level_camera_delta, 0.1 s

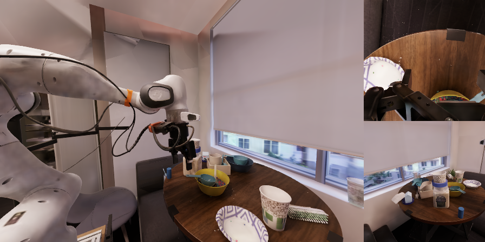R -3 206 432, 7 99 -8, -56 11 82, 87. Camera 401, 0 7 100, 100 2 0

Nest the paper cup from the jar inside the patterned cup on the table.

R504489523504498497500
